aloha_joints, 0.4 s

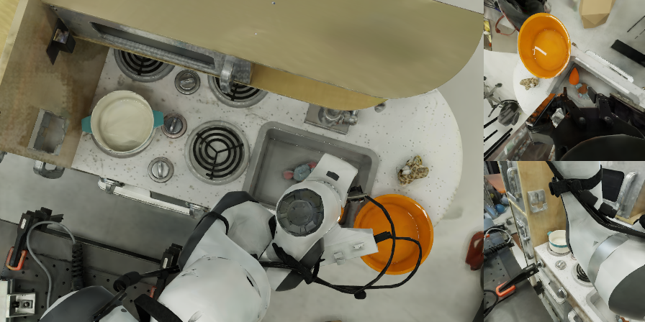R joints -27 57 -8 -102 -14 174 -51, 552 -378 72, 12 -24 -96, -54 80 -27, 54. Camera 482 -217 1335, 7 2 -100, 31 -95 0
[-0.474, 0.997, -0.132, -1.786, -0.243, 3.031, -0.883, 0.62]

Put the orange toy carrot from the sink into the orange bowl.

[-0.470, 1.177, -0.144, -1.599, -0.251, 3.053, -0.892, 0.63]
